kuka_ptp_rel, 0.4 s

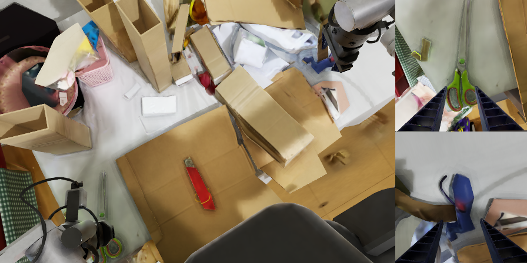R joints -31 -68 24 -65 -69 78 9, 338 -531 50, -3 -13 -99, -97 23 -1, 65. L joints -72 78 -95 -129 60 56 34, 265 235 61, 12 -6 -99, -39 -92 0, 49. Camera 186 -10 989, 17 -11 -98, -52 -85 0

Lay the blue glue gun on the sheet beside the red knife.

R: PTP_REL {A1 -0.79, A2 2.94, A3 1.25, A4 4.12, A5 1.50, A6 -2.49, A7 -1.58}
R: GRIP(65.6)
L: GRIP(50.2)
